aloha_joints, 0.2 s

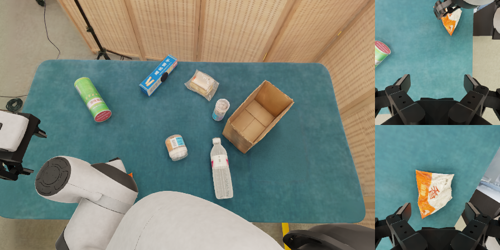R joints 27 18 36 -127 -17 141 89, 250 235 113, -1 -1 -100, -86 -50 1, 85. L joints 9 -38 13 -152 10 113 60, 311 392 295, -2 1 -100, -100 -1 2, 85. Camera 228 -4 817, 36 4 -93, 11 -99 0
[0.163, -0.668, 0.232, -2.656, 0.175, 1.980, 1.046, 1.00, 0.471, 0.322, 0.624, -2.219, -0.294, 2.456, 1.557, 1.00]

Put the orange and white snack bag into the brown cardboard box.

[0.163, -0.674, 0.232, -2.660, 0.175, 1.979, 1.046, 1.00, 0.512, 0.405, 0.583, -2.181, -0.364, 2.487, 1.584, 1.00]
